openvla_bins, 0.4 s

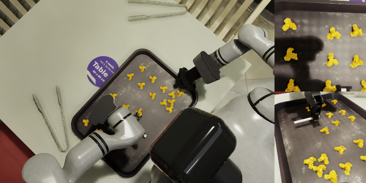R 146 -21 1025, -60 43 68, -44 -88 17, 0. L -19 118 982, 4 14 99, 65 -76 8, 8. Camera 1017, 0 -18 -98

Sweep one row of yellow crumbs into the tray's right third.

128 128 128 128 128 128 0 99 149 124 125 126 131 0
